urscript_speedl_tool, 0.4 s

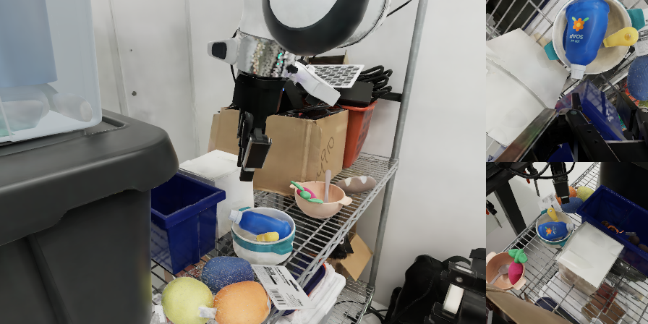R 1 193 469, -16 97 16, 11 18 -98, 42. Camera 380, 0 36 93, 100 1 0

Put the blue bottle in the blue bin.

speedl(in_tool([-0.003, -0.042, 0.078, -0.08, -0.43, 0.23]), a=5)
rq_move(133)
